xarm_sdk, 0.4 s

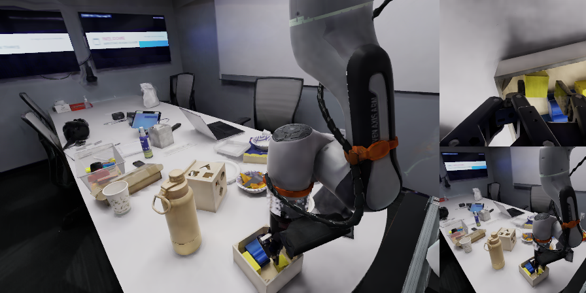R 293 153 57, 0 1 -100, 37 93 1, 38. Camera 108 470 543, 71 -56 -42, -65 -76 -9
arm.set_servo_cartesian([293.0, 153.2, 57.0, 179.7, -0.3, 158.4])
arm.set_gripper_position(369)

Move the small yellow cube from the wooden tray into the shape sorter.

arm.set_servo_cartesian([294.2, 154.7, 41.7, 179.7, -0.1, 158.0])
arm.set_gripper_position(370)
